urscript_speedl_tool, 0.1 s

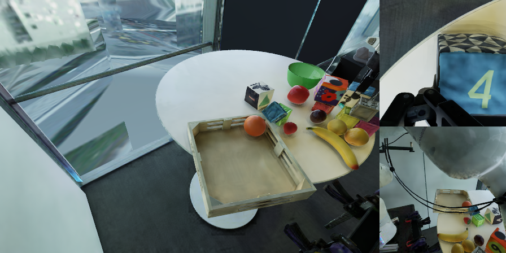R 688 445 625, 0 100 0, -69 0 -72, 71. Camera 498, 0 72 70, 100 0 0

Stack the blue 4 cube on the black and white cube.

speedl(in_tool([0.008, 0.015, -0.110, 0.00, 0.00, 0.00]), a=5)
rq_move(165)
